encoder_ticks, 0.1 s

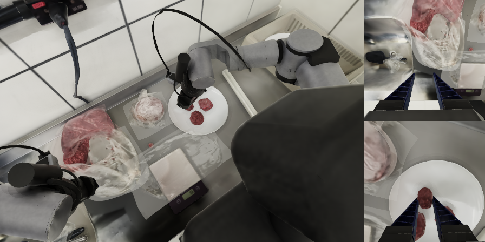R joints -84 -51 73 -92 -80 76 -45, 438 -129 24, 19 6 -98, 29 -96 0, 35. L joints 65 108 80 -131 98 72 45, 310 328 153, 26 0 -97, 0 -100 -1, 51. Camera 111 129 750, 35 -24 -91, -56 -83 0
1094,1466,2874,998,1141,2910,1539,35,2789,3282,2953,561,3162,2868,2561,51

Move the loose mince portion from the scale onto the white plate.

1094,1467,2874,1000,1141,2910,1538,52,2789,3282,2953,561,3162,2868,2561,52
